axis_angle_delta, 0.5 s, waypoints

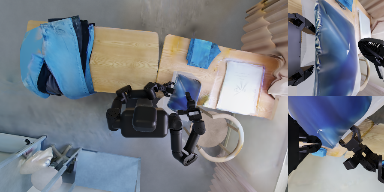R 179 -370 151, 76 14 -64, 63 11 77, 0. L 189 -276 14, -21 -68 -71, -95 30 -1, 94. Camera 350 -2 1600, -13 0 -99, 0 -100 0

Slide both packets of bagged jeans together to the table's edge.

right position: -0.4 -0.5 -3.3; rotation: -0.01 -0.94 -0.34 0.3
left position: 0.5 2.7 2.6; rotation: 0.30 0.70 -0.64 0.5
